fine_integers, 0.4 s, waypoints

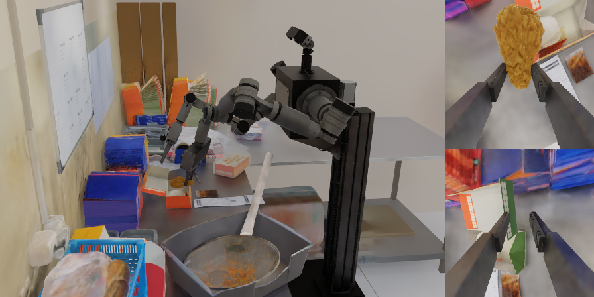R 590 -145 133, 44 35 -83, 0 -92 -39, 25. L 482 125 149, 24 -21 -95, -45 -89 8, 29. Camera 511 1777 885, -9 -93 -34, -100 10 0
59039,-14479,13306,-26737,1316,-6185,2515,48232,12465,14875,28795,-6716,4353,2949

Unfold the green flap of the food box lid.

59614,-13705,8978,-22917,2822,-5381,148,49369,4448,13600,28764,-6746,4327,0
